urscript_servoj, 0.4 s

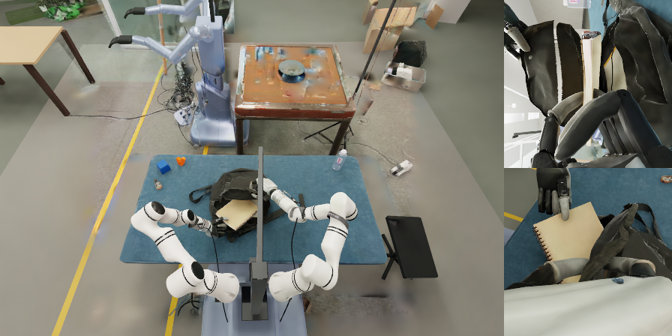R joints 71 -66 20 -108 -21 43 -15, 442 1 235, -17 70 -70, 95 30 7, 15, tips 8 106 105, -4 127 138, -16 83 83, -30 82 72, -46 85 63. L joints -65 -58 -1 -102 19 -10 -97, 354 124 124, 74 -65 -14, -11 8 -99, 6, tips 15 95 114, 38 111 137, 36 81 84, 45 81 68, 59 83 57. Camera -191 20 1399, 57 -2 -82, -2 -100 0
servoj([1.2324, -1.1571, 0.3422, -1.8857, -0.3722, 0.7526, -0.2607]) # right
rq_move(217) # right
set_thumb([0.008, 0.106, 0.105]) # right
set_index([-0.004, 0.127, 0.138]) # right
set_middle([-0.016, 0.083, 0.083]) # right
set_ring([-0.030, 0.082, 0.072]) # right
set_little([-0.046, 0.085, 0.063]) # right
servoj([-1.1416, -1.0063, -0.0122, -1.7810, 0.3251, -0.1822, -1.6916]) # left
rq_move(239) # left
set_thumb([0.015, 0.095, 0.114]) # left
set_index([0.038, 0.111, 0.137]) # left
set_middle([0.036, 0.081, 0.084]) # left
set_ring([0.045, 0.081, 0.068]) # left
set_little([0.059, 0.083, 0.057]) # left

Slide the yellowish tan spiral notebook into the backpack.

servoj([1.2339, -1.1560, 0.3427, -1.8822, -0.3735, 0.7542, -0.2611]) # right
rq_move(255) # right
servoj([-1.5775, -1.1837, 0.2060, -1.6822, 0.0502, -0.0795, -2.0598]) # left
rq_move(255) # left
